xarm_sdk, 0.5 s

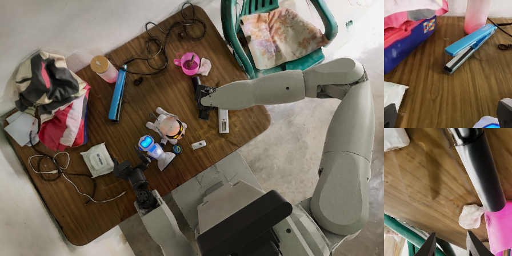R 481 -188 131, 22 -25 -94, 71 71 -2, 27. L 436 238 167, 91 -1 -41, 0 -100 3, 90. Camera 306 6 1314, 7 -4 -100, -52 -85 0
right.set_servo_cartesian([481.3, -188.3, 131.1, -178.7, 19.6, 135.4])
right.set_gripper_position(257)
left.set_servo_cartesian([436.3, 237.6, 167.1, 176.1, -65.7, 3.6])
left.set_gripper_position(846)

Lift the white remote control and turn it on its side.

right.set_servo_cartesian([410.7, -181.9, 113.6, -179.0, 16.0, 141.5])
right.set_gripper_position(260)
left.set_gripper_position(844)
